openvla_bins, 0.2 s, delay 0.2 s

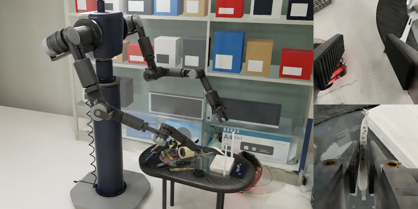R 258 279 1815, 63 49 60, 53 29 -80, 9. L 419 98 2016, 41 90 -16, -74 23 -63, 49. Camera 947, 0 -94 -34

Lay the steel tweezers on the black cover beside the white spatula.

128 128 128 129 129 128 0 128 128 128 128 128 128 171
